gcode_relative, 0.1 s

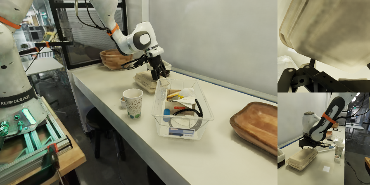R 665 -173 56, 17 -30 -94, 93 36 5, 88. Camera 28 -699 410, 57 68 -46, 75 -66 -5

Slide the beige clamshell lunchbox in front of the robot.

G91 G1 X-6.7 Y4.5 Z-0.3 A0.8 B0.5 C-1.6 S88.4
